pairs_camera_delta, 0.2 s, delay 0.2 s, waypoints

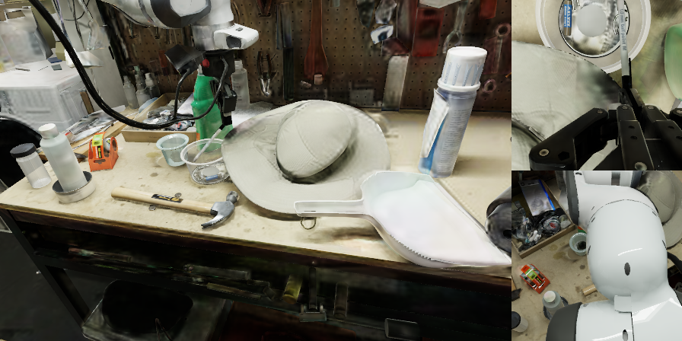R -70 -122 766, 9 82 56, -39 -49 78, 6. Camera 437, -8 -82 -56

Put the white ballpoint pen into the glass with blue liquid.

position x=-15 y=-36 z=-36 rotation rx=-2.0 ry=-9.1 rz=-5.8 grip=-6
